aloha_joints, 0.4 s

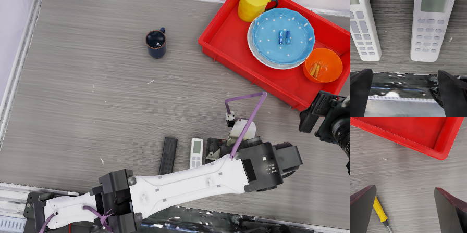R joints -5 68 56 -34 0 0, 317 -332 186, 70 -6 -72, -9 -100 0, 71. L joints -69 143 140 -87 -8 -69, 156 -132 95, 12 5 -99, -1 -100 -5, 79. Camera 145 1 756, 22 2 -98, 13 -99 0
[-1.204, 2.489, 2.444, -1.525, -0.131, -1.197, 0.90, -0.094, 1.179, 0.976, -0.592, 0.002, 0.007, 0.80]

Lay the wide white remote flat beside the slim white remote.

[-1.205, 2.410, 2.446, -1.550, -0.137, -1.197, 0.90, -0.094, 1.179, 0.976, -0.592, 0.002, 0.007, 0.81]
